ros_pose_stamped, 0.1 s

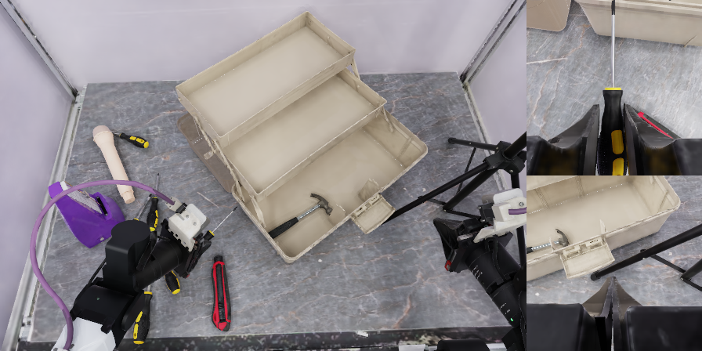R 229 -265 246, 92 22 -31, 24 -97 0, 0. L 253 162 118, 61 -62 -50, -72 -70 -1, 19. Camera 28 37 842, 45 0 -89, -3 -100 -1
right_pose: {position: {x: 0.2291, y: -0.2645, z: 0.2458}, orientation: {x: -0.804, y: -0.096, z: -0.582, w: 0.069}}
right_gripper: {position: 0.0000}
left_pose: {position: {x: 0.2534, y: 0.1616, z: 0.1184}, orientation: {x: 0.797, y: -0.338, z: 0.462, w: 0.192}}
left_gripper: {position: 0.0194}

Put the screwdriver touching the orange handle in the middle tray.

right_pose: {position: {x: 0.2291, y: -0.2645, z: 0.2457}, orientation: {x: -0.804, y: -0.097, z: -0.582, w: 0.068}}
left_pose: {position: {x: 0.2296, y: 0.1771, z: 0.1364}, orientation: {x: 0.803, y: -0.356, z: 0.434, w: 0.199}}
left_gripper: {position: 0.0000}
